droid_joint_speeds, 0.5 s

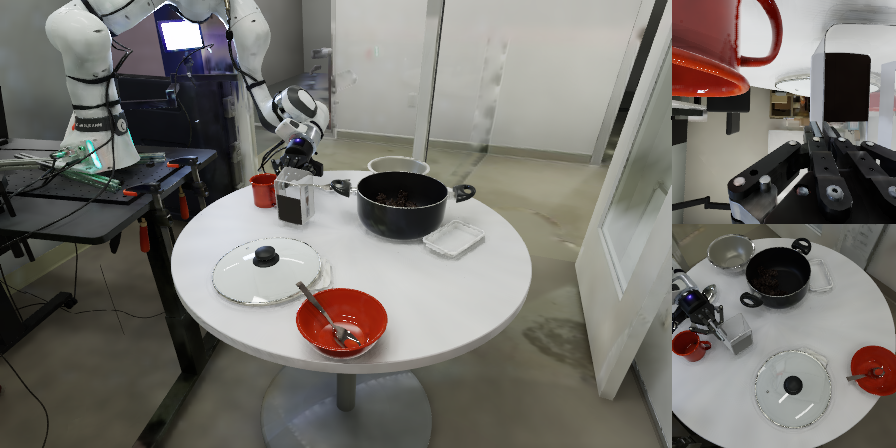R joints 53 61 -31 -103 -29 112 143, 506 5 111, -10 -92 -37, 99 -10 -2, 3. Camera 838 -971 549, -16 86 -48, 98 19 0

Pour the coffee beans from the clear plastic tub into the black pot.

[0.00, 0.04, 0.00, 0.03, 0.02, 0.00, 0.01, 1.00]
